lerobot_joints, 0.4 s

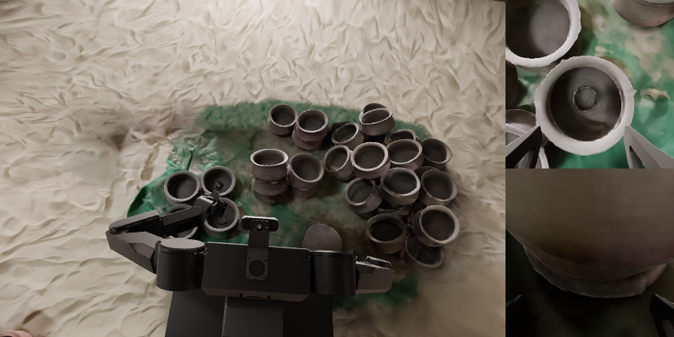R joints -13 39 76 -19 -18 27 -66, 212 -406 25, 48 70 -53, 81 -58 -2, 100. L joints 29 -46 -70 112 50 40 -50, 370 178 253, 44 -17 -88, -38 -93 -1, 67. Camera -182 18 1498, 52 1 -86, 5 -100 2
{"right_j1.pos": -13.2, "right_j2.pos": 39.1, "right_j3.pos": 75.8, "right_j4.pos": -19.2, "right_j5.pos": -18.1, "right_j6.pos": 27.1, "right_j7.pos": -65.5, "right_grip.pos": 100, "left_j1.pos": 29.2, "left_j2.pos": -45.5, "left_j3.pos": -69.9, "left_j4.pos": 112.0, "left_j5.pos": 50.4, "left_j6.pos": 40.3, "left_j7.pos": -50.3, "left_grip.pos": 67}

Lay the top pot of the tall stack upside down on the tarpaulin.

{"right_j1.pos": -14.1, "right_j2.pos": 39.4, "right_j3.pos": 75.7, "right_j4.pos": -19.1, "right_j5.pos": -17.9, "right_j6.pos": 26.9, "right_j7.pos": -65.3, "right_grip.pos": 100, "left_j1.pos": 29.2, "left_j2.pos": -45.5, "left_j3.pos": -69.9, "left_j4.pos": 112.0, "left_j5.pos": 50.4, "left_j6.pos": 40.3, "left_j7.pos": -50.3, "left_grip.pos": 68}
